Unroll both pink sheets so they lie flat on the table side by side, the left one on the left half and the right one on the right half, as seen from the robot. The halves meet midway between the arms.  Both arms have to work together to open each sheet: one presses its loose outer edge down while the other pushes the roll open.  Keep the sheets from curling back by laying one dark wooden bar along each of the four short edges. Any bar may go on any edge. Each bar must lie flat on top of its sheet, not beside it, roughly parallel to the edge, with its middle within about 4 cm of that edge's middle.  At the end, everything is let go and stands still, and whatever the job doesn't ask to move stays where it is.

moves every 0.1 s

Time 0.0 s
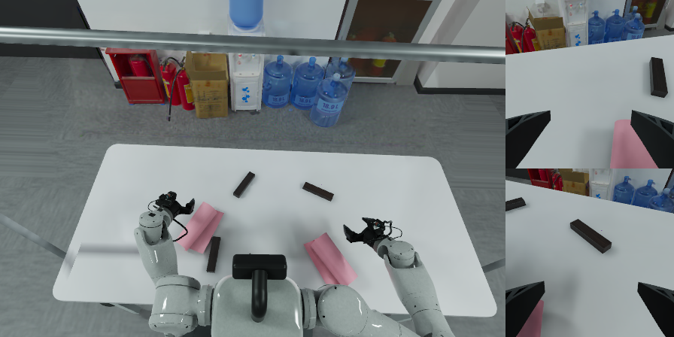C556 R617780371471558576593500536089e628713249 L437778397523558578596500472090e449773279

L499502498e499500497
L495508491499501501500e496499489
L488517481498502503500e491497477
L483523471498502504500e487494466
L479527462497502505500e483490456
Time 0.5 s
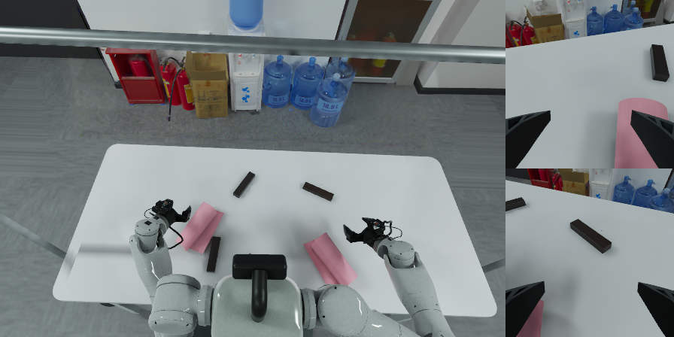C556 R617780371471558576593500536089e628713249 L433784389523560577595503469090e445770269

L478528456496503506500e480485450
L477526451496504506500e478478447
L478522448497505505500e476470444
L479516448497505505500e475463445
L482510450497505504500e475457449
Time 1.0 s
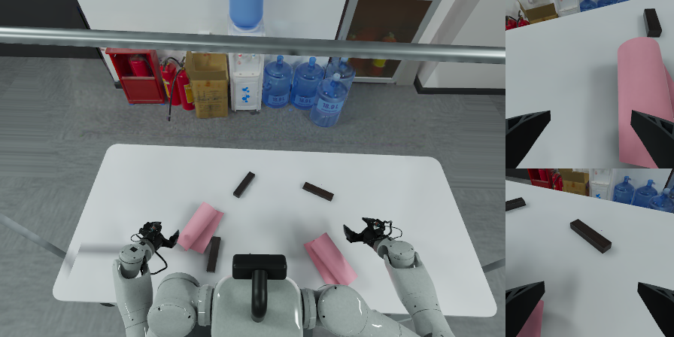C556 R617780371471558576593500536089e628713249 L423793369524563574592510462090e435759246

L487504454498506503500e475451455
L490500459499506502500e476448461
L494496464499505501500e478447469
L498493470499504500500e479448477
L501492476499504499500e481452484
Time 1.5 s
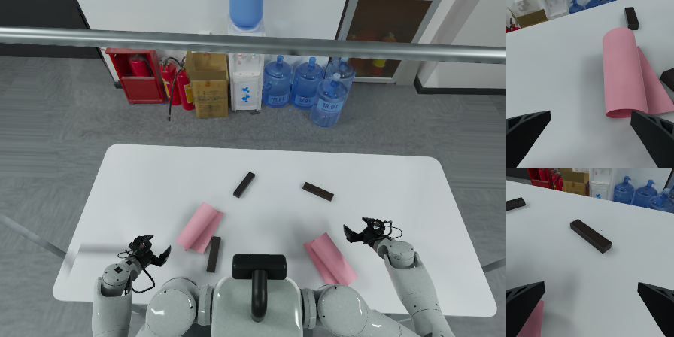C556 R617780371471558576593500536089e628713249 L419789350530561573588512454090e422733228

L502493481499504498500e484458491
L502494487499503498500e487466495
L502496491e490474498
L502497494e495484499
L502499497e498493499
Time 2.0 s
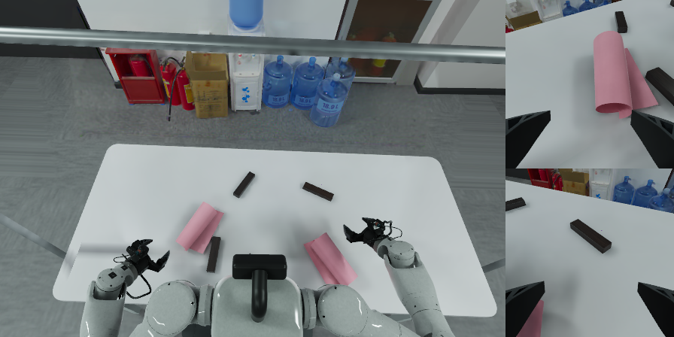C556 R617780371471558576593500536089e628713249 L419786346534561572587509451090e417719226

hold
hold
hold
hold
R502501493500499499460 L500503500500500500460
R503503485500499499460 L500507500500500500460
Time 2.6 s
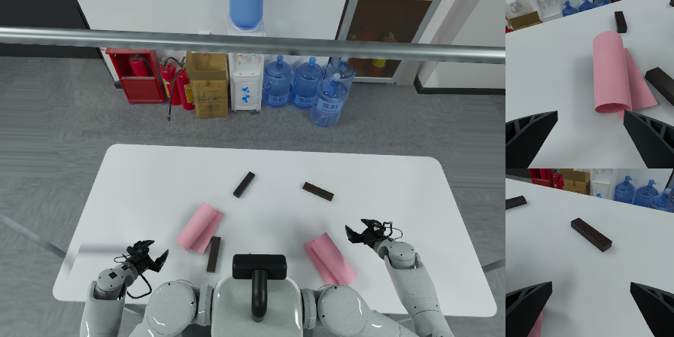C556 R617781369470559575593499537066e627713247 L420786345534561572587509451066e417720226

R507506470499498498465 L500514500499500501465e508517500
R509508458498497497483 L501518502499499503484e509522501
R513510449498497496494 L502520506501498502494
R513510445498497495500 L504524506500499501500
R514511443498497495500 L504525507
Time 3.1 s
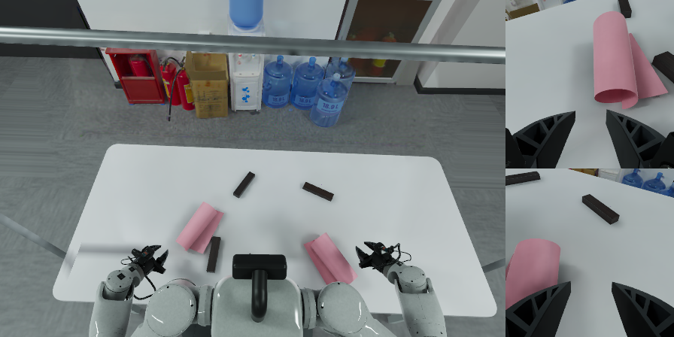C556 R621785349470562572590495543040e620709234 L420796346531563571587512452041e419726227

R513511443498496496500 L505523510
R515512442498497496500 L505521510
R517512442498498495500 L505518510
R513517450497498496500 L504513507
R509521459497498496500 L502508505
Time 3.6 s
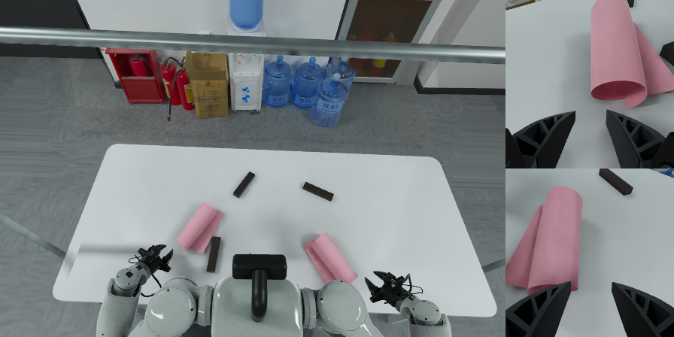C556 R627792319470567568585488551040e609703223 L423806350531563571587512452041e416731232

R501529479498499498500 L501504503
R496536494499500499500 L500502502
R493529505
R494520506
R498510504
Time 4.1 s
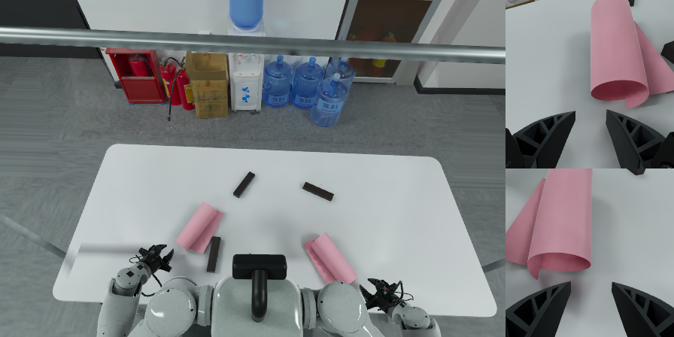C556 R626805317470569567585487551040e611708225 L423807351531563571587512452041e416732233

R500504501
hold
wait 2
R497505506 L503504506
R494510512501500501500 L506509511500500501500
R488510519 L511510519
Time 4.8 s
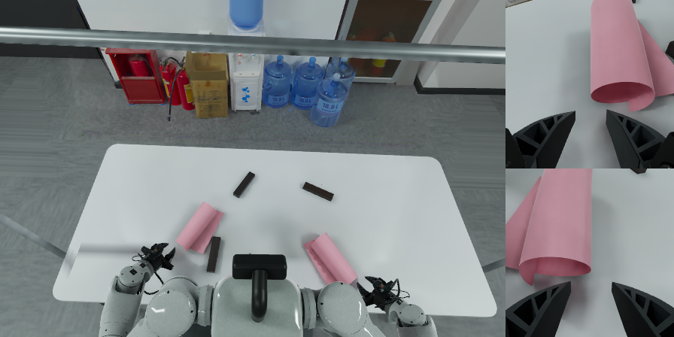C556 R624808320470568567585487551040e612710227 L425810354530563571587512452041e415734235

R486510523 L514509525
R485506523 L513504524
R487503519 L510501520
R492500510501500500460 L505500511501500501460
R496499503501500500460 L501499504501500501460
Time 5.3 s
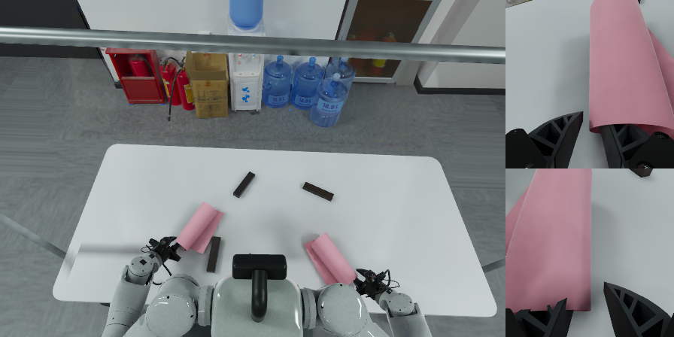C556 R620810329470568567585487551015e615714230 L429812363530563572587514452015e413740241

R498499500500500500475 L501499500500500500475
R499499500500500500495 L501499500500501499495
hold
hold
hold
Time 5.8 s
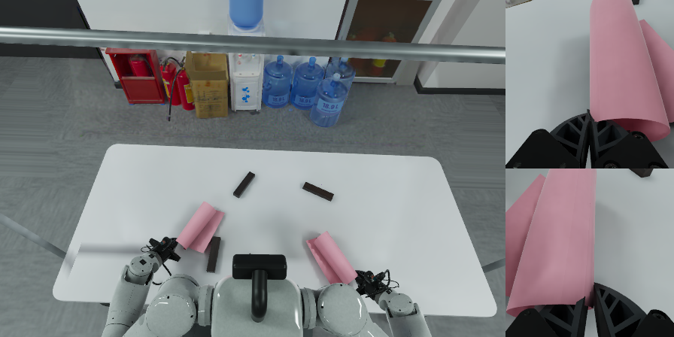C556 R619810329470568567585487551002e615714230 L429812363531563572586513451003e413739242

hold
hold
hold
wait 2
R493500506500496500498 L497499501
R487500512500493500498 L493499503500502500498
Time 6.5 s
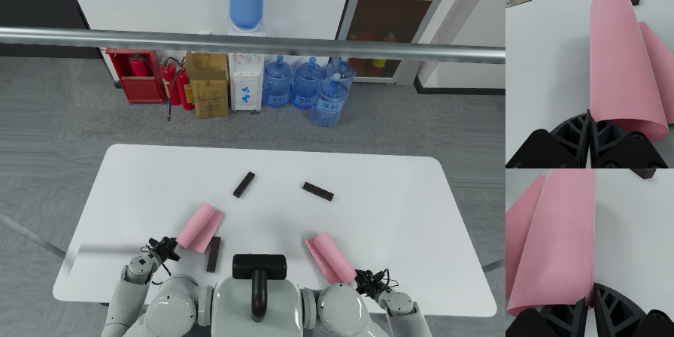C556 R618810330469568567584486553002e617714232 L429811363532563571586513451003e412739243

R475499525500487501498 L486498505500506501498
R467498533499482501498 L480497506500508501499
R464498537500479500498 L476499507500508501499
R463499536500479500498 L476502507500508501499
R463500536500479500498 L482503506500506500499
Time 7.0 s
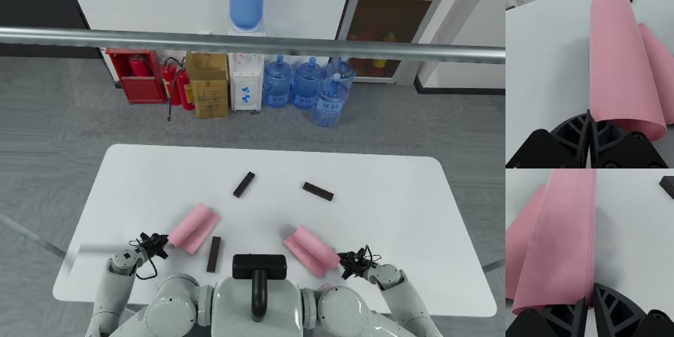C556 R601809347448567553562487577002e628715252 L419811366541563566578513439003e406737250

R464501537500479499498 L488503504500504500499
R464502536500479499498 L495502502
R467502533500480499498
R483504518498487498498
R484507517497486496498
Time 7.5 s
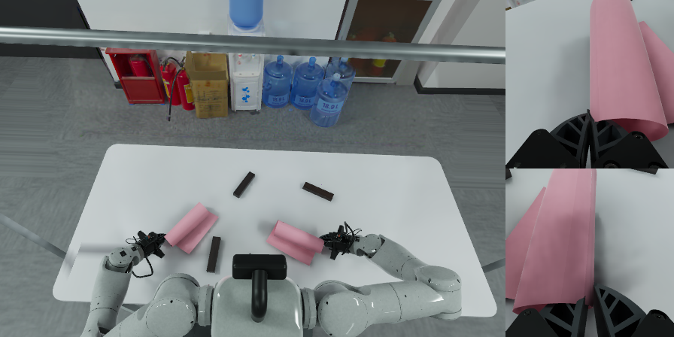C556 R585809363434567535536487592002e634703292 L417812366543563565577513437003e405737253

R473507526499483499498
R474504527500483498498
R483504517500489498498
R493502509500495499498
R498501503
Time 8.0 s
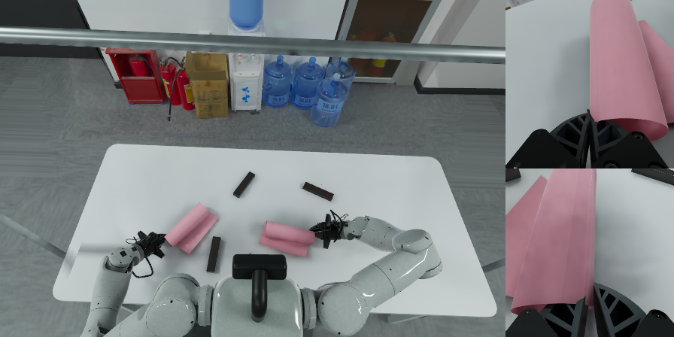C556 R576811372430568522518487598002e626700314 L417812366543563565576513437002e405737253

hold
hold
hold
R500499501500500500526 L500500500500500500527
R500499500500500500526 L500500500500500500527
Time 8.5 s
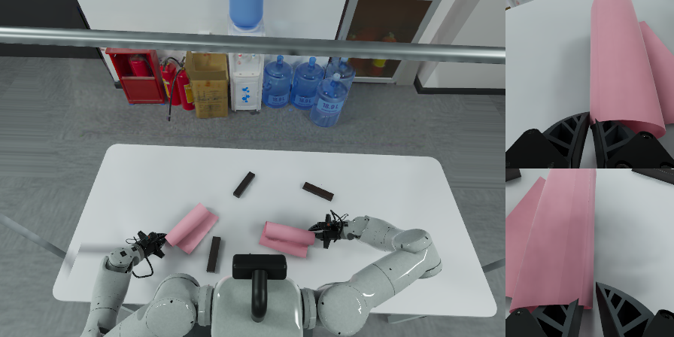C556 R576811372430568522518487598017e626700314 L417812366543563565576513437018e405737252

R509498499500500500517 L498499497500500500517
R517496498 L495498493
R527490497 L490497486
R531484496 L486496481
R521469499 L486492481
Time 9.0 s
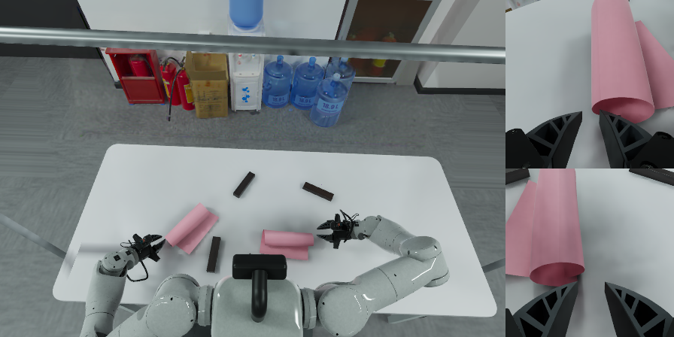C556 R586805370430568520517488598026e629699308 L413809361543562565576513437027e405735249

R508455501 L487489483
R487456503501501501473 L493480489
R476464503501502501473 L498473494
R458480501499502501487 L502468499
R445493502498503501500 L504468500500499500500
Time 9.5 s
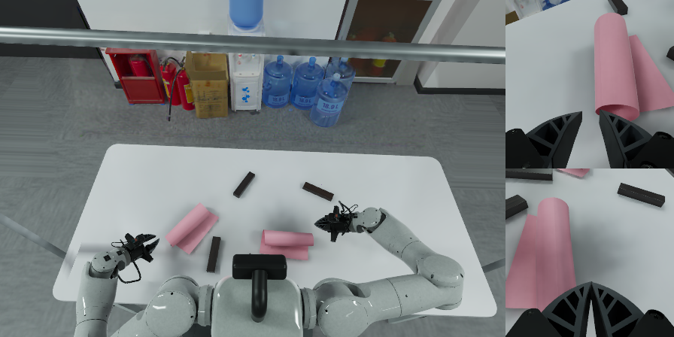C556 R579789372431569523521488597000e633696295 L411798358543563565577513437027e405730244

R437500499497502500500 L511475502499495498473
R435502499497503500500 L517483503499492496473
R434503498497503500500 L527491506498489494487
R435503498496502500500 L533497508497485493500
R435503498496502499500 L540500509498484491500
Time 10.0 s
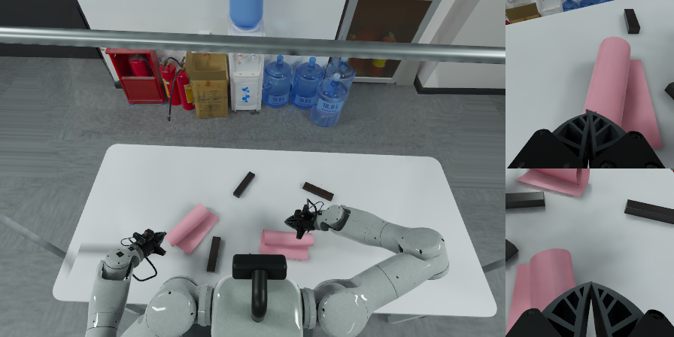C556 R544790375434571525530494595000e625691314 L422791361534563570589503455000e412733238

R435503499497502499500 L542501510498483491500
R434502498497502500500 L543501511498482491500
R435503499497502500500 L544499512499482490500
R434503499497502499500 L543499512499483490500
R435503501497503499500 L541498513499483490500
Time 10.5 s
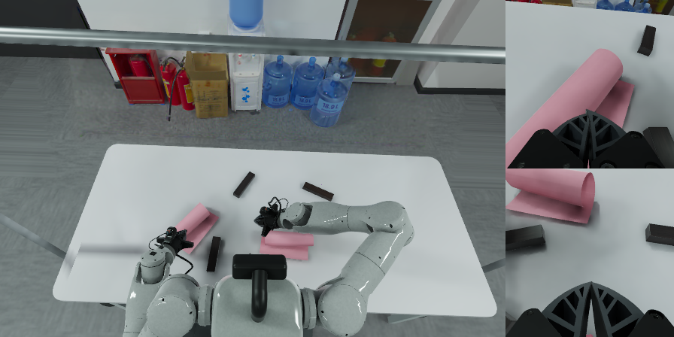C556 R511792376437573526537499593000e607694335 L442794366518563575598487487000e428748237

R435501501497503500500 L535497512499486491500
R436502501497503500500 L530497510500489493500e529520508
R436502502497503499500 L520498507500492495500e516511505
R435502502497503499500 L515499504500495496500
R439501502498503500500 L506499502
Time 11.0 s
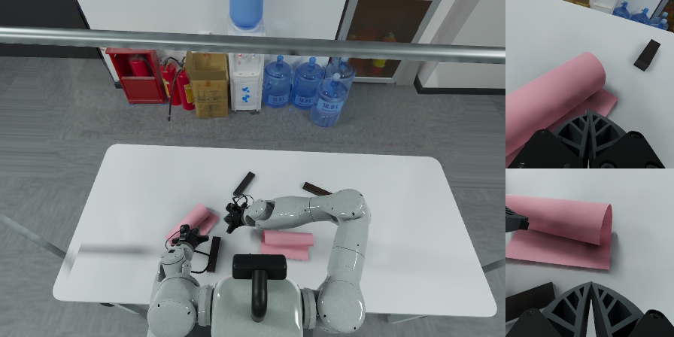C556 R479793378440575526544504590000e584701348 L454794369512563577597477503000e440757239

R444502502498503500500 L502498501
R459502501499503500500 Le490497501
R472501501 Le487496501
R488501501
R497500501
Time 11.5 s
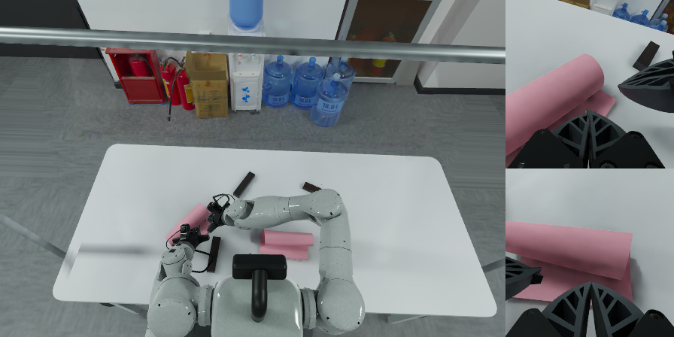C556 R463794379440576527547506588000e570706351 L454793369512563577597477503000e438757239

hold
hold
hold
hold
hold
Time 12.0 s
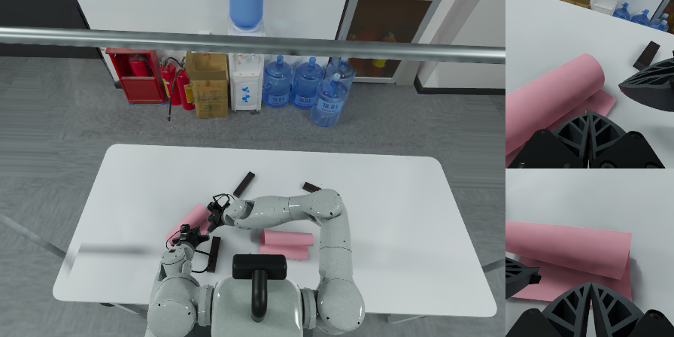C556 R463794379440576527547506588000e569707350 L454793369512563577597477504000e438756239

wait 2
R499508501499500499500 L500508501
R498517502 L500516501
R495531502 L499531501499501501500
R494541503499500499500 L498540502
R496539501 L498537502
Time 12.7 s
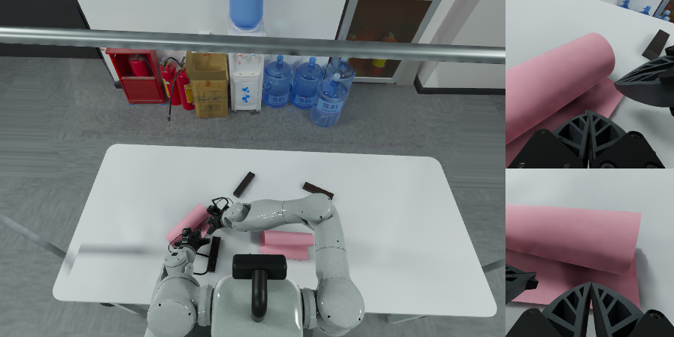C556 R462807381442577526548506588000e564714350 L453806370512563577597477503000e436756240

R497530501 L499530502
R499522500 L500524502
R499517499 L500521501
R499511499 L500514501
R499508499 L500508500
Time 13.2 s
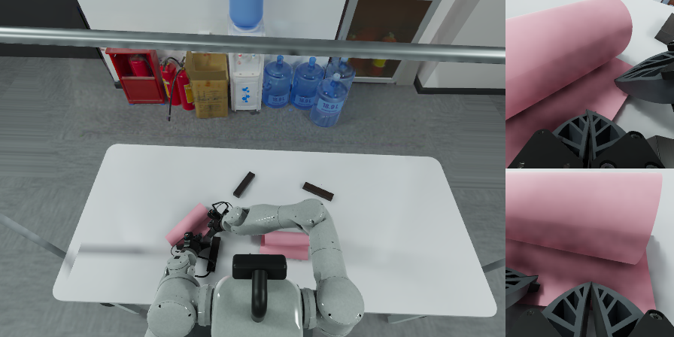C556 R461816381442577526548506588000e561720349 L453816370512563577597478503000e436757242

R499505499 L500504501
R499505499 L500504501
R499503499 L499503501
R500502499
R501502498
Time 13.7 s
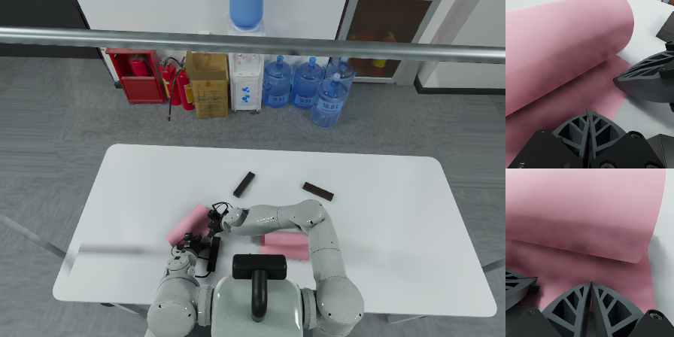C556 R461818381442577526548506588000e560721348 L453817370512563577597477503000e436758243

R500502498
R500502498
R501502498
R501502498
R500501498
R500501498
R501501498
R501501498
R500501498
hold
L497499502
L494497504499498499500
L483497511500495498500
L474498518501492498500
L469498521502491498500
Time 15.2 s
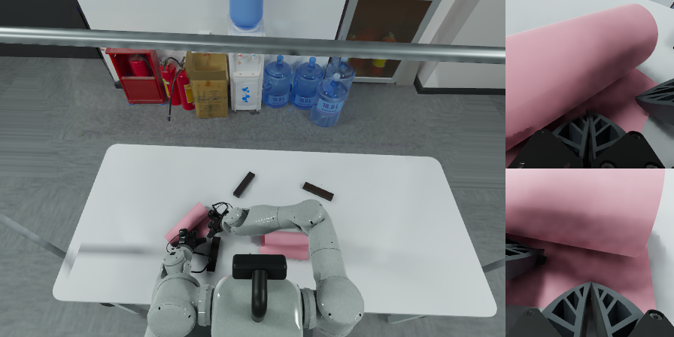C556 R461818381442577527548506588000e560721348 L445817375508563577596475510000e437760246

L469498522502491497500
L469498522502490497500
L469498522502490497500
L470498522502491497500
L469498522501491497500
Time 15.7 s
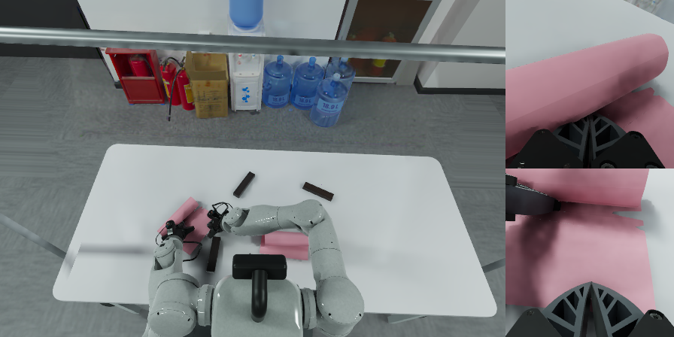C556 R461818381442577527548506588000e560721348 L429817386498561579592470525000e438765255

L469498522501490497500
L468498522502490497500
L469498522502491497500
L469498522502491497500
L475498518502492497500
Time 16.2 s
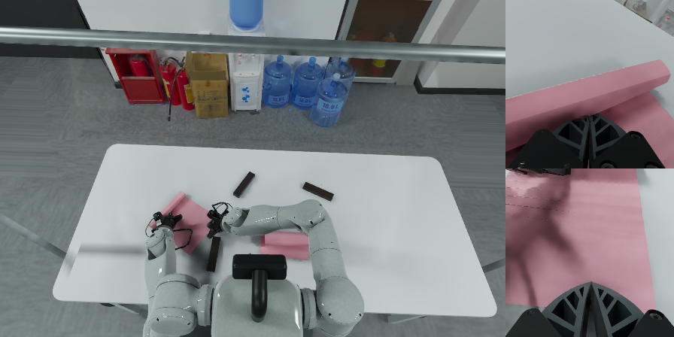C556 R461818381442577526548506588000e560721348 L413817397488560579585465539000e439769267

L481498514501494498500
L491498508501497499500
L498498503
L501498501
L501498501
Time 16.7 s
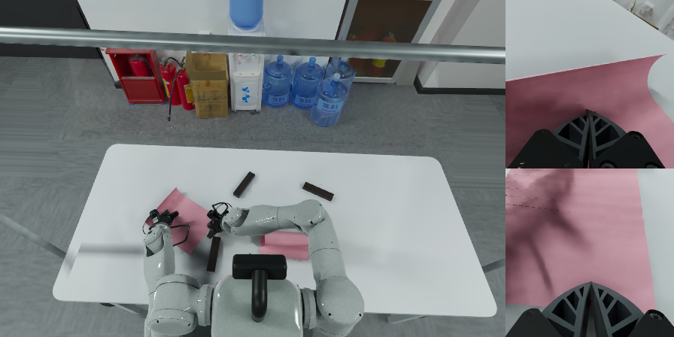C556 R461818381442577526548506588000e560721348 L410817399486560579584464542000e439770270

L501498501
L501498501
L501498501
hold
hold
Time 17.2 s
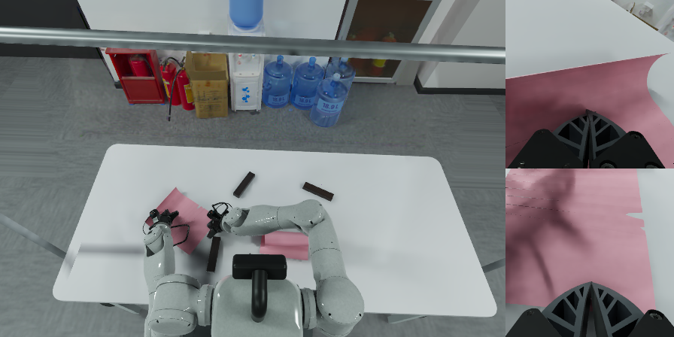C556 R461818381442577526548506588000e560721348 L410817399486559579583464542000e439770270

hold
hold
hold
hold
hold
L493500504
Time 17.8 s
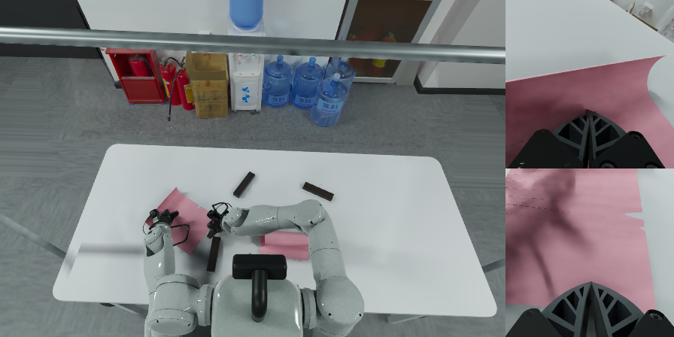C556 R461818381442577526548506588000e560721348 L410817400486559579583464542000e439769271

L486500509
L477499514
L474498517
L477495513
L484490510
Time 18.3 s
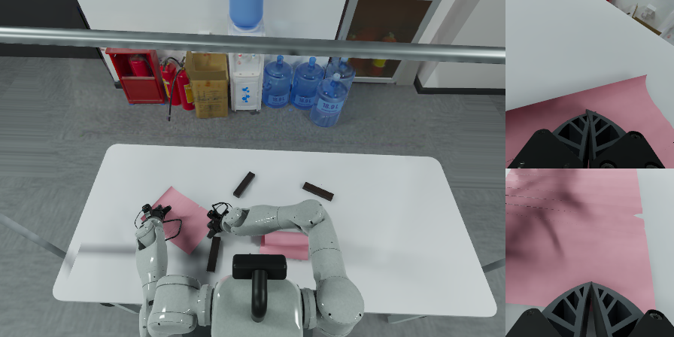C556 R461818381442577526548506588000e561720349 L400816406486559579583464542000e434768277

R501495500 L495474504
R501489500 L502459500500502501500
R500475503500501500500 L511447495502511503500
R498462507500503501500 L517443490503519505500
R497450508500508500500 L525457484503521507500
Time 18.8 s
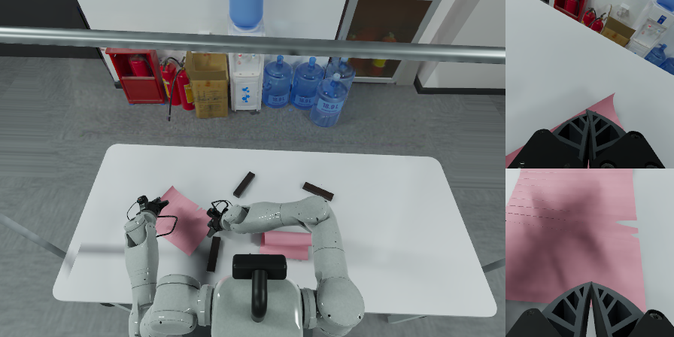C556 R463809379445579526550507586000e563715350 L406793404499556583591466524000e427764273

R498446507500512498500 L536474481502521507500
R501450503500512498500 L549494476501521507500e472475468
R509459500499512498500 L556503475501521507500e475474470
R523473496499512497500 L561511471499523507500
R532483493499512497500 L560508473501523507500
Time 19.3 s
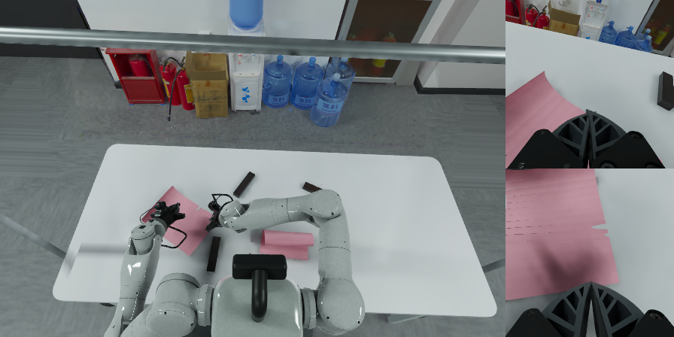C556 R471793377458584534569505572000e570707350 L433788393525553581596477486000e415754260

R540491489499513497500 L560507473501524507500
R544494489499514497500 L560507473501524507500
R546496487499513497500 L560506474502524507500
R546497488499513497500 L561507474502525506500
R546497488498514496500 L560506474502525507500
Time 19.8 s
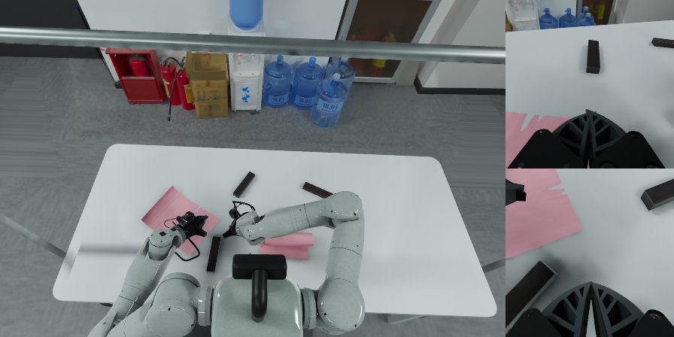C556 R492792369472588538583502556000e583706348 L462791380550554568585488448000e408746259

R547497488498514496500 L559504475502525507500
R547497488499514496500 L560502476503525506500
R547498488499514496500 L559501478503524507500
R546497488499514496500 L560500478503524507500
R547497488499514496500 L560499479504524506500
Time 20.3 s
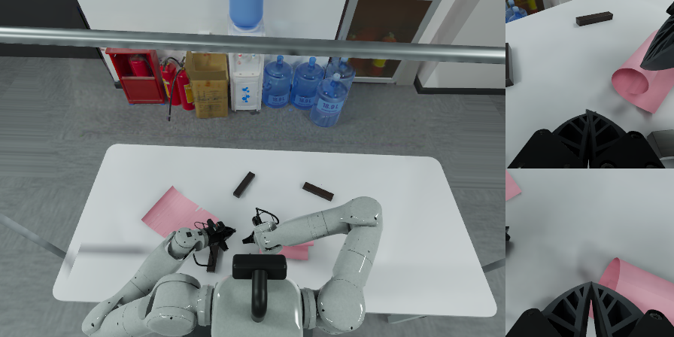C556 R520793359492592538595495532000e598704342 L496794365569560541551500414000e405746274

R547498487499514496500 L559499479504523506500
R548499487499514496500 L560498480504523505500
R541498490499513497500e521486486 L558497482504521504500
R536498492499511497500e516483488 L553499484504519504500
R525497497501507498500 L539498489503513503500
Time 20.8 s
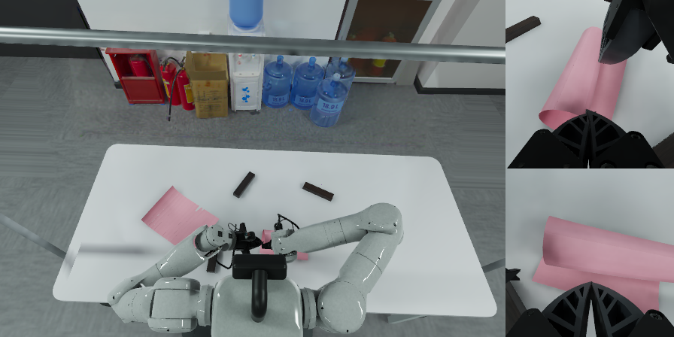C556 R541794351507594535599489512000e608700335 L524795353574565517516508402000e413754291

R517497499501506499500 L525498494502508502500e516510518
R507497503501503500500 L511500498501504501500
R502497505e499493500 L504500500
R500497505e498493501
R499497505
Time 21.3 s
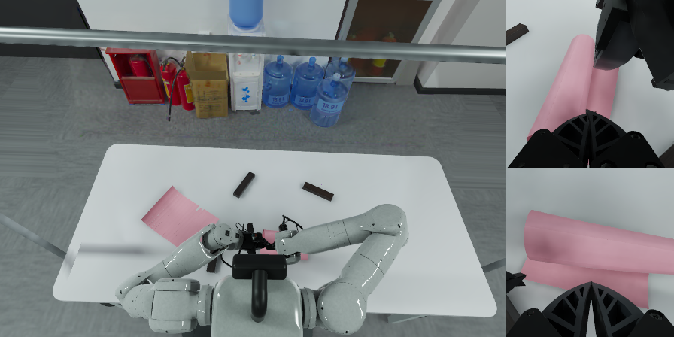C556 R545794350509594534599488509000e610699334 L529794352575565514511509401000e416756295

R498497505
R498497505
R499497504
R499498504
R500499502
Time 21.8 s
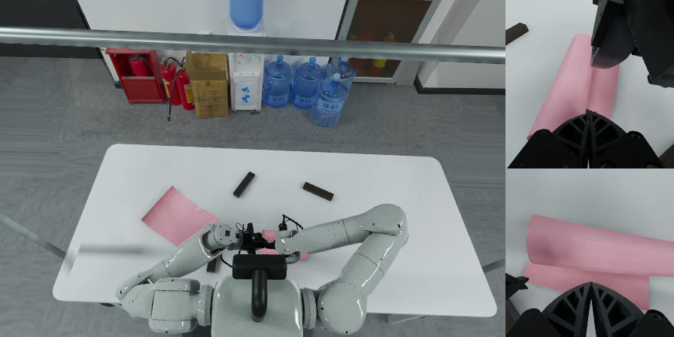C556 R544793351508593535599488509000e610699334 L529794352574565514510509401000e416756295

hold
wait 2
R500507500 L500509500
R500515499500498500500 L500518499
R501529496500494500500 L500532497499500501500
R502539495500492500500 L501541495
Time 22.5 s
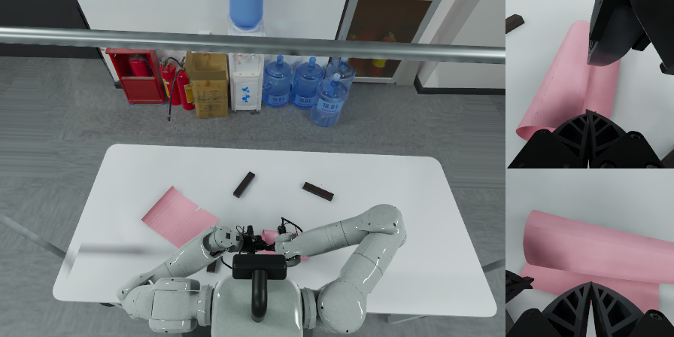C556 R544799352506593537599489513000e609701334 L529801352574566514510510401000e417757294

R504539494499495499500e490513508 L501538496
R503533495499497499500e489512508 L500531497
R501527497 L500522498
R501524497 L500518498
R501517499 L500511499
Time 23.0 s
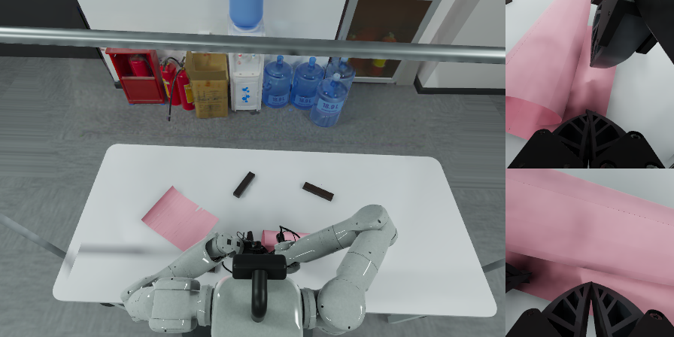C556 R544815350504593537598489518000e605708338 L529816351574566513510509401000e420759292

R501511499 L500507499
R500507499 L501505499
R500505498 L501506499
R500503499 L500504499
R500502499 L499504498
